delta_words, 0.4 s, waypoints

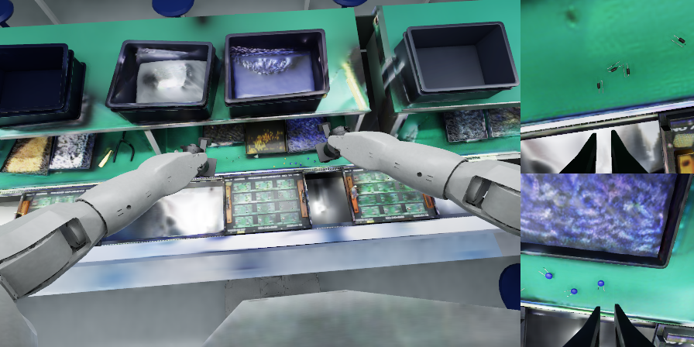R 248 892 443, 0 98 22, 97 -6 24, 12. L -209 893 380, -2 98 21, 99 4 -11, 12. Base. Head -6 68. Camera 944, 0 92 38, 100 0 0

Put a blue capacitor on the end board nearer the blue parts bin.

R left 4 down 1 near 1 tipleft 1 open 14 L right 0 open 2 B500500500
